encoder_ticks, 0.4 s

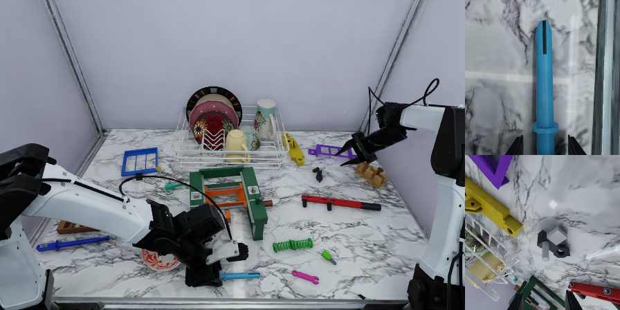R joints -9 123 98 -54 -38 49, 461 -369 100, 25 59 -77, -74 -40 -54, 34. L joints -70 101 50 -13 11 12, 102 39 21, -3 -46 -89, -99 -9 7, 38. Camera -186 11 652, 77 -1 -64, 0 -100 2
1942,3449,3158,1439,1617,2609,34,1255,3197,2615,1897,2179,2184,38

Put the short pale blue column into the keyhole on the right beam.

1942,3449,3158,1439,1617,2609,34,1255,3197,2615,1897,2178,2183,0
